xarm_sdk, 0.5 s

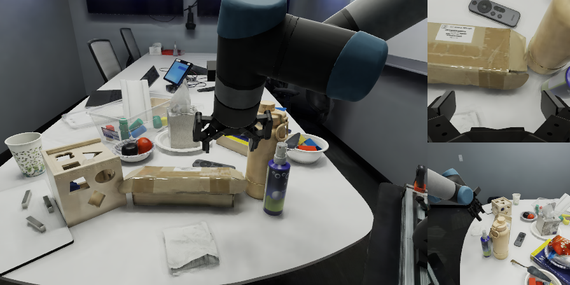R 432 142 202, 30 -39 -87, -77 -64 2, 85. Camera 192 551 437, 51 -75 -43, -82 -57 2
arm.set_servo_cartesian([431.7, 142.2, 202.3, 178.5, -29.3, -49.6])
arm.set_gripper_position(849)

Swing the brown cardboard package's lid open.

arm.set_servo_cartesian([449.6, 159.8, 172.7, 178.4, -33.6, -51.0])
